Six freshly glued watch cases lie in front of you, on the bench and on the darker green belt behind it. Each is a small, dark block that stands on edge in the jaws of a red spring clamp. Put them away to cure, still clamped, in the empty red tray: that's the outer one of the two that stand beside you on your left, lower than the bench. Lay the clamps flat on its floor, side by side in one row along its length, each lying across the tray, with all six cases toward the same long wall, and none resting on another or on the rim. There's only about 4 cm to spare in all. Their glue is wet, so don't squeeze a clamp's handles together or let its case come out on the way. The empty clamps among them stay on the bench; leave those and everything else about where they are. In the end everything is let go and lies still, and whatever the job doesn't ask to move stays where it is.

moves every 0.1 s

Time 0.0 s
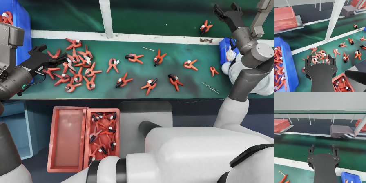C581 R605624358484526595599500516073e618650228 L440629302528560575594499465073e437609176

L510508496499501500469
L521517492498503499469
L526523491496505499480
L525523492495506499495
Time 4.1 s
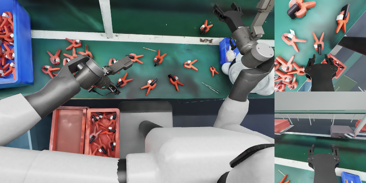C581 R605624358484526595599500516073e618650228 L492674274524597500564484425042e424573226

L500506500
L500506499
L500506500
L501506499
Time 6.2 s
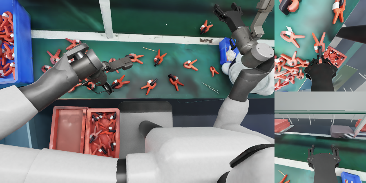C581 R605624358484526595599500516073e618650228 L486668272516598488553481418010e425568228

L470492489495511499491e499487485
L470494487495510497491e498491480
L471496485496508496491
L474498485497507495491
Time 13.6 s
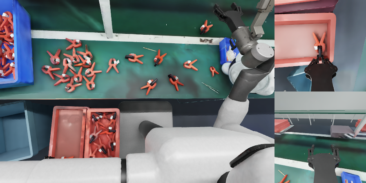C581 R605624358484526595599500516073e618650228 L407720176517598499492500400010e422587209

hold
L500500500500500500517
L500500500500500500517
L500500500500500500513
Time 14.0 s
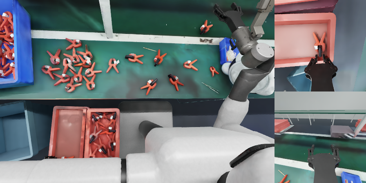C581 R605624358484526595599500516073e618650228 L407720176517598499492500400024e422586209

hold
hold
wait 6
L500488500
L500475500
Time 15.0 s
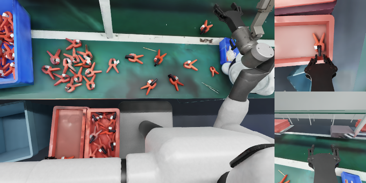C581 R605624358484526595599500516073e618650228 L408719175518598498492500400025e422585209

L503468507502501495500
L509468515503502489500
L511475522504504488516
L513481526505505489516
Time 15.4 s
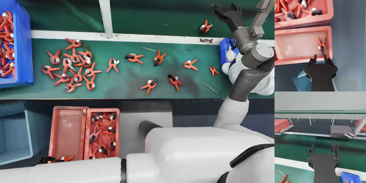C581 R605624358484526595599500516073e618650228 L412705180533595500488504401035e422574207

L517485529505506491510
L518486529504507492500
L520488530504508492500
L520489530505509494500
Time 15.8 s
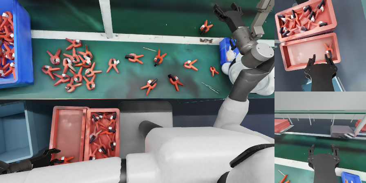C581 R605624358484526595599500516073e618650228 L420699190544590501478511403041e423569206

L521489529506509495500
L522489529505508495500
L523490529505509495500
L523490529506510495500e502489503
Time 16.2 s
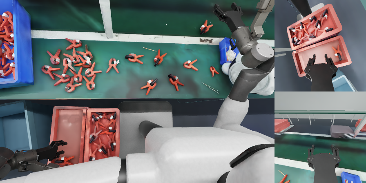C581 R605624358484526595599500516073e618650228 L428696200550587500468518407041e424564205

L523491528506510496500e502489503
L523491525505510497500
L523490526505510498500
L523490528506510498500
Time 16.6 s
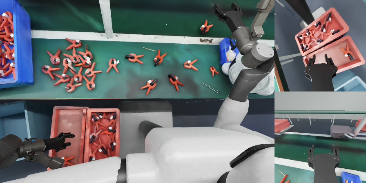C581 R605624358484526595599500516073e618650228 L439691211554584499455528415041e425560205

L524490528507510498500
L524491527507511498500
L524491527507511499500
L524491527507511499500
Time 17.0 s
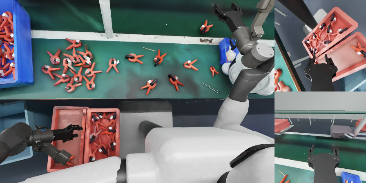C581 R605624358484526595599500516073e618650228 L448688220556583498445535424041e426557204

L525490526507511499500
L525490526507511499500
L525491526507511500500e501497503
L525491526507511500500e500498504
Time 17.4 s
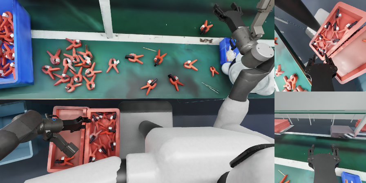C581 R605624358484526595599500516073e618650228 L458685230556583497434542437041e427556203

L525491524506512500500
L525491524507512500500
L527490525508512500500
L527490524507512500500
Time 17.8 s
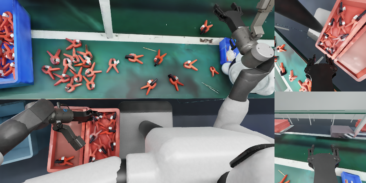C581 R605624358484526595599500516073e618650228 L469681240555584494424547455041e426557204

L527490525507512500500
L527490525508512500500
L528490525508512500500
L528491524508512501500
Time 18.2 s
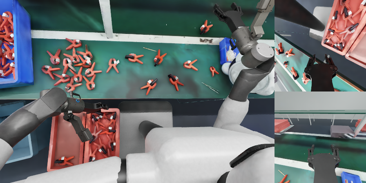C581 R605624358484526595599500516073e618650228 L478678248553585493418549471041e425561204

L529490524508512501500
L529490524508512501500
L529490524508512501500
L529489523508513501500
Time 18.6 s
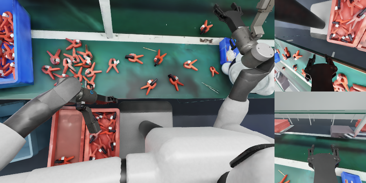C581 R605624358484526595599500516073e618650228 L491674257549587492413548493041e423572208

L529489523508513501500
L530490523509512501500
L531490523509512501500
L531489522509513501500
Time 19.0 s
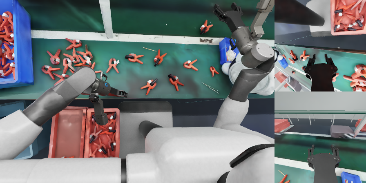C581 R605624358484526595599500516073e618650228 L502671266545589493412545514041e423587215

L531489522509513502500
L531490521509513502500
L533490521510513502500
L532491519509513503500
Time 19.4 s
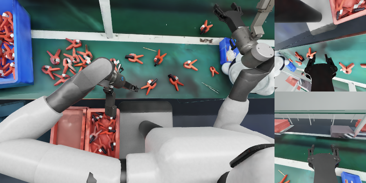C581 R605624358484526595599500516073e618650228 L514668273540592496415538535041e427602226

L532491518510513503500
L532491518511513503500
L533492516511513504500
L532493514511512505500
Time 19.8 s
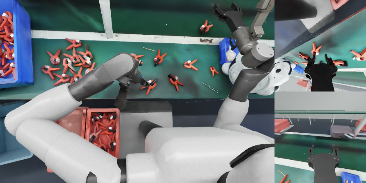C581 R605624358484526595599500516073e618650228 L525666279535594502420528553041e435610239

L520495508507507503500
L517497506507506503500e509491521
L517499507509506504500e510489524
L517497505508507503500
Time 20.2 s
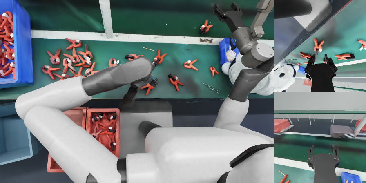C581 R605624358484526595599500516073e618650228 L534665282530595510426516565041e441610250

L513498504506505503500
L511499503506503503500
L510500502506503502500e505489513
L508501501506503502500e502484513
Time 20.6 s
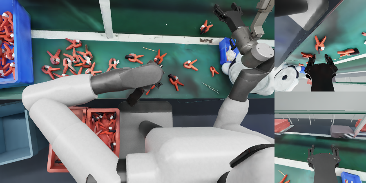C581 R605624358484526595599500516073e618650228 L539665283527595517428509569041e444608255

L504500502506502502500
L505500501504502501500
L505500501504502501500e504489510
L506500501504502502500e505485512
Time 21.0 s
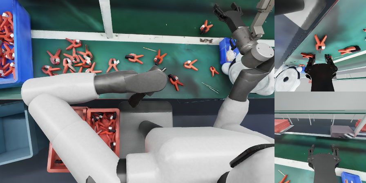C581 R605624358484526595599500516073e618650228 L541666283526594521430503571041e446605258

L504499502504502502500
L502499502
Le500494503
Le500494503
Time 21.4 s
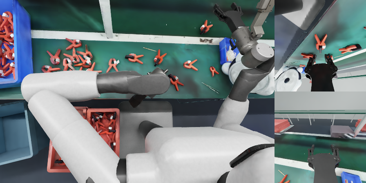C581 R605624358484526595599500516073e618650228 L542666283525594523431501573041e447603260

L500499502
hold
hold
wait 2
L505507506
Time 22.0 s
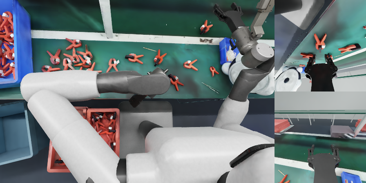C581 R605624358484526595599500516073e618650228 L542666284525594524431500572041e447603261

L510513510500502500500
L510515509
L505509504e506490509
L502509501e503487508
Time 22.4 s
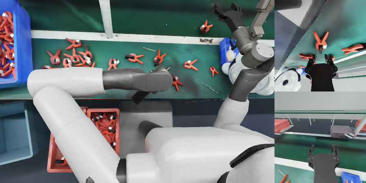C581 R605624358484526595599500516073e618650228 L545670287526594522432501573041e450603263

L500509504
L501510502
L502509501
L502508500
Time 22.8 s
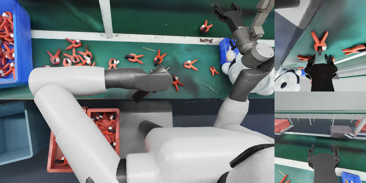C581 R605624358484526595599500516073e618650228 L546673288526594524432500574041e451602264

L501507500e503496503
L501506500e502495504
L500503502
L501504501
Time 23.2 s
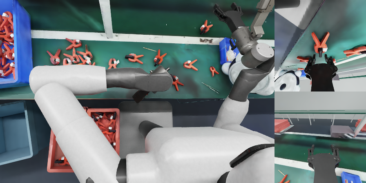C581 R605624358484526595599500516073e618650228 L546675288526594523432500574041e452602265

L501505502
L500504500500500500460
L500502499500500500460
L500501499499500500473
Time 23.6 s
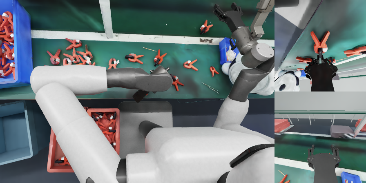C581 R605624358484526595599500516073e618650228 L547676289526594524432500574004e452602265

L500501499499500500493
hold
hold
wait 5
L500500500500500500540
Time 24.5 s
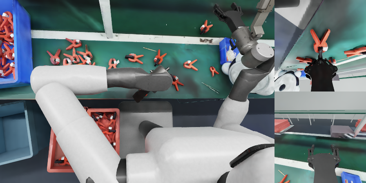C581 R605624358484526595599500516073e618650228 L547676289526594523432500574000e452602265

L500500500500500500540
L500500500500500500531
L500500500500500500512
hold
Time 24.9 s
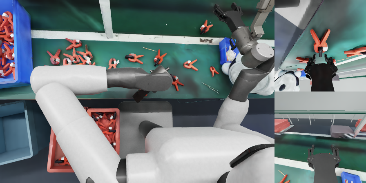C581 R605624358484526595599500516073e618650228 L547676289526594523432500574040e452602265

hold
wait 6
L498500498
L496499497
L495499496
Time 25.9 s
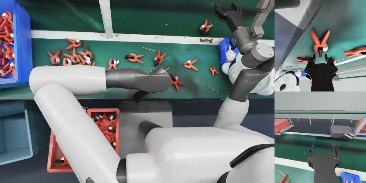C581 R605624358484526595599500516073e618650228 L546676288526594523432501574041e451602264

L495499496500499501500
L495500496
L496500497
L497499499501499500460
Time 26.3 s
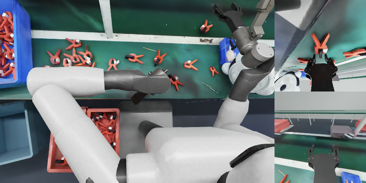C581 R605624358484526595599500516073e618650228 L544676286525594523432500573034e450602264

L499499500501499500460
L499500500500500500473
L499501500500500500491
L499501500500500500491
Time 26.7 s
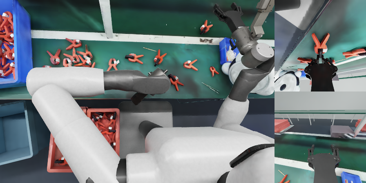C581 R605624358484526595599500516073e618650228 L544676286525594523432500573011e450601264

L499501500500500500491
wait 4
L499493500
L499485500
L494482494493499498491
L487484487486498496491
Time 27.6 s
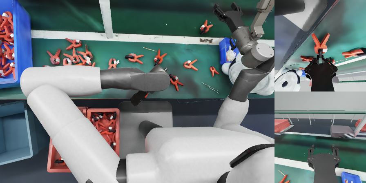C581 R605624358484526595599500516073e618650228 L543672283526595518431505573011e448599263

L479489485485495495491
L475493484486493494491
L473497482486492494491
L472499482487490494491
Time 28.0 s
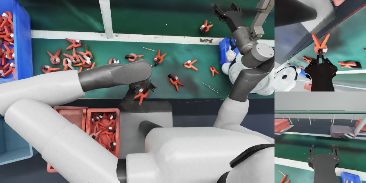C581 R605624358484526595599500516073e618650228 L534669276533594499427526563011e438595253

L471500483488489493491
L470500482488488493491
L468502484489487494491
L469503485490487495491
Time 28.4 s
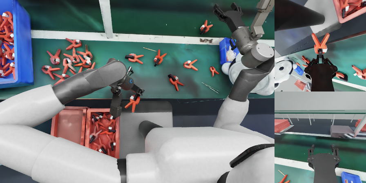C581 R605624358484526595599500516073e618650228 L520670268545589488421545541011e427591234

L468504486490486495491
L468504487490486495491
L467505488490485496491
L467506487490485497491
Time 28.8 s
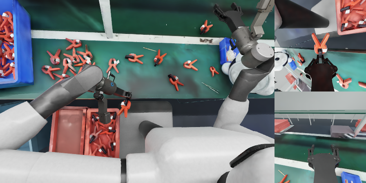C581 R605624358484526595599500516073e618650228 L508671262554583486419556517011e423585218

L467507487490485497491
L467507487491484497491
L467507487491484498491
L467507487490484498491
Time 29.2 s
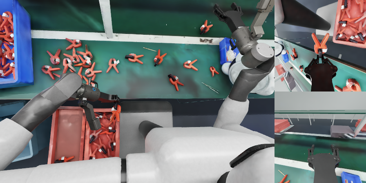C581 R605624358484526595599500516073e618650228 L494674257560579488420560491011e422579207

L468508487490484498491
L468509487491485499491
L469508487491485499491
L469508487491484500491
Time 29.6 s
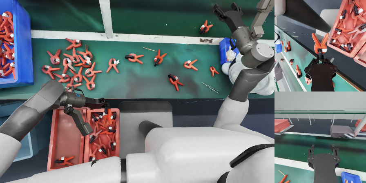C581 R605624358484526595599500516073e618650228 L482677252564576492426558466011e423574201

L468509486491485501491e502484495
L469509485491485501491e502484498
L469510484491485501491
L469510484492486502491
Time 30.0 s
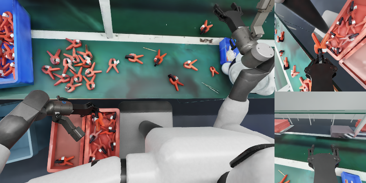C581 R605624358484526595599500516073e618650228 L471680247565576496435553446011e424570199

L470511483493486503491
L471510483493486503491
L471510482493486504491
L471511482493486505491e502488503
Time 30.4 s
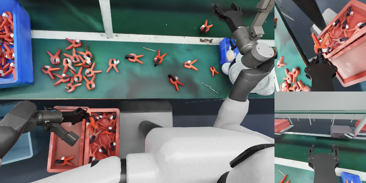C581 R605624358484526595599500516073e618650228 L459684240562579501445544429011e425566197

L472511480493487506491e502487505
L472511479493488506491
L473511479494488507491
L473512478495488508491
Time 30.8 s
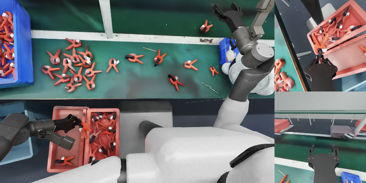C581 R605624358484526595599500516073e618650228 L446690231552585505458531415011e426562197

L474511477495488508491
L475511477496488509491
L476511476496489510491
L478511475496489509491
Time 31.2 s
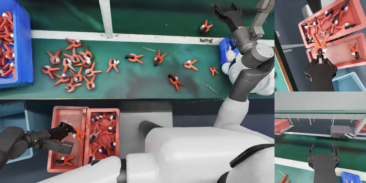C581 R605624358484526595599500516073e618650228 L436694223541591508468522408011e427559197

L479511475497490510491e501493506
L479511474497490511491e501493508
L481511472496490512491
L481511473497491513491
